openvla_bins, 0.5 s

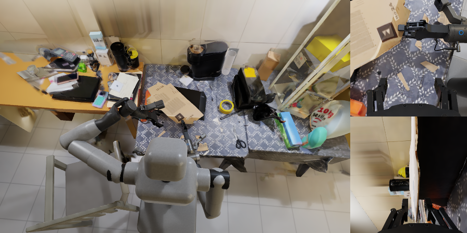R 51 42 1353, -25 -87 42, -6 45 89, 26. L -91 21 1182, 58 23 78, 26 85 -45, 72. Camera 1336, 1 -47 -88

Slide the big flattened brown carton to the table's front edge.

126 121 131 128 126 129 92 128 128 128 128 128 128 255
